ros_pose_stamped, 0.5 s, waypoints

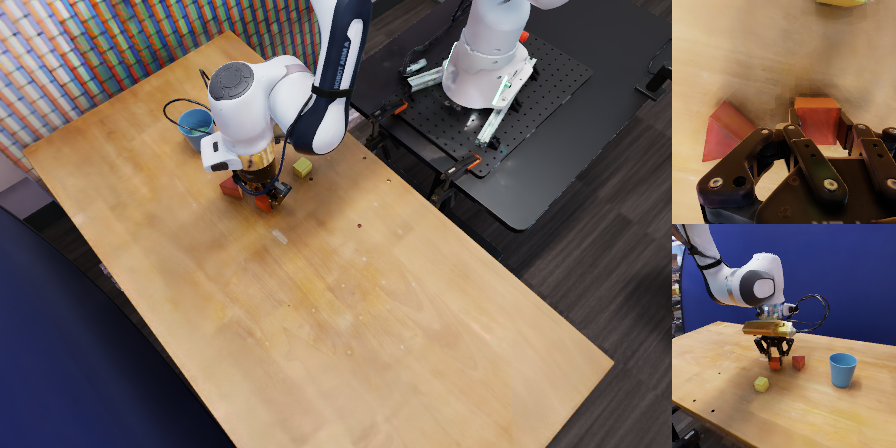R 545 -98 27, 0 0 -100, -28 96 0, 37. Camera 747 368 861, -29 -34 -89, -75 66 -1
pose: {position: {x: 0.5452, y: -0.0980, z: 0.0273}, orientation: {x: 0.140, y: -0.990, z: -0.002, w: 0.002}}
gripper: {position: 0.0369}

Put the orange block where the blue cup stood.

pose: {position: {x: 0.5482, y: -0.0985, z: 0.0244}, orientation: {x: 0.142, y: -0.990, z: 0.003, w: 0.000}}
gripper: {position: 0.0000}
